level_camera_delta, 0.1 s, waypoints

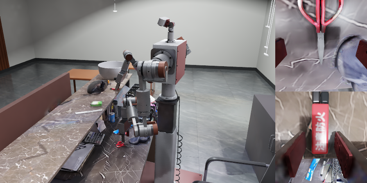R -179 696 2005, -36 93 7, 22 1 98, 35. L -93 970 1621, 1 100 -1, 33 1 94, 84. Camera 1043, 0 34 94, 100 0 0

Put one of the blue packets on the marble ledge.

R520469489500500500518 L500499502500500500501
